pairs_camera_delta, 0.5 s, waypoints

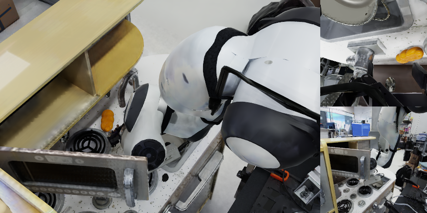R -85 47 1119, -18 -15 97, -89 45 -9, 60. Camera 997, 0 -61 -79

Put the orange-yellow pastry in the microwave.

position x=-75 y=+3 z=+40 rotation rx=-0.7 ry=+0.3 rz=+20.3 grip=-1
